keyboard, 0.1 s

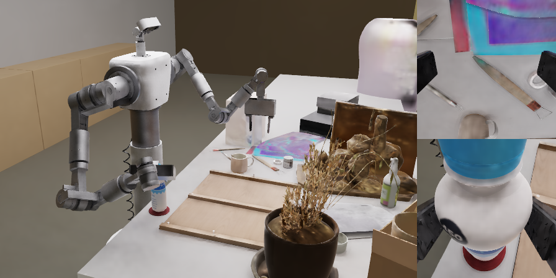R -207 720 1499, 3 58 81, 100 -1 -2, 59. L 285 721 2130, 2 100 -1, 93 -2 -37, 94. Camera 868, 0 34 94, 100 0 0

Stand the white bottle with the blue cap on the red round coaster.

R> x41
